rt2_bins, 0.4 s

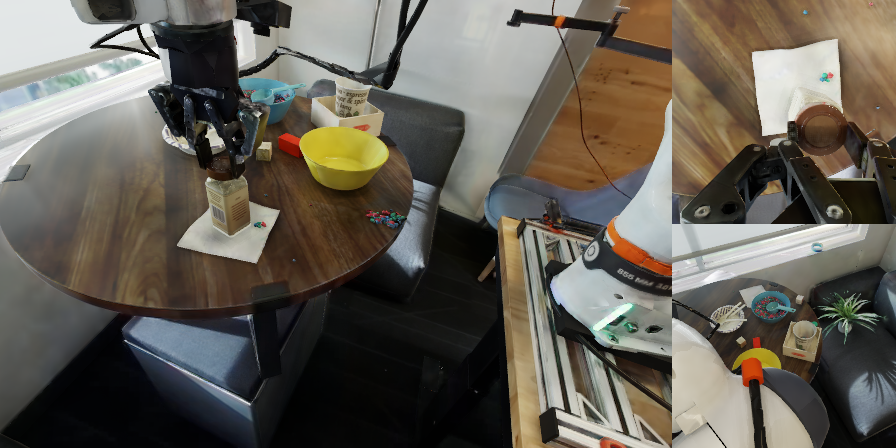R 607 208 134, 0 -8 -100, -100 -4 0, 44. Camera 365 513 371, 19 -73 -66, -93 -34 11

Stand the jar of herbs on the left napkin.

0 128 128 128 128 128 128 245
